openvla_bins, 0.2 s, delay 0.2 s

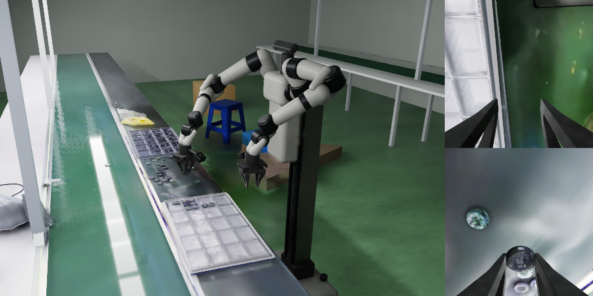R -166 107 1913, 0 94 35, -63 27 -73, 26. L 115 144 1640, 0 94 34, 95 -11 29, 41. Camera 828, 0 -94 -34

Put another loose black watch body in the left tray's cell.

143 141 94 128 129 129 58 128 128 128 128 128 128 119
